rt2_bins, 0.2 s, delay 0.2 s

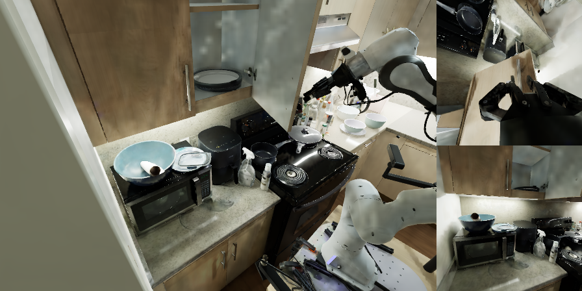R 360 -82 725, 65 33 -69, -46 89 0, 38. Camera 0 730 1061, 60 -55 -58, -67 -74 0

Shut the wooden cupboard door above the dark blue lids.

0 131 130 128 128 128 128 143
